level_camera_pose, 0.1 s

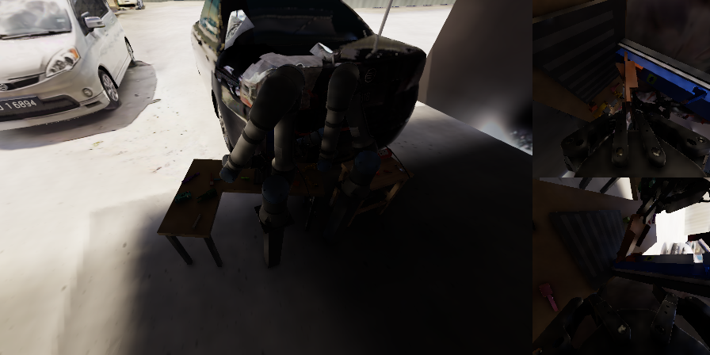R 120 802 1020, -73 64 24, -59 -76 27, 87. L 24 794 910, 74 45 50, 1 -76 66, 10. Camera 1448, 0 71 70, 100 0 0
R530701505427564524441424527087 L506698478574545550501424566010

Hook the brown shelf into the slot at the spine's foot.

L506699477574544551501424565000
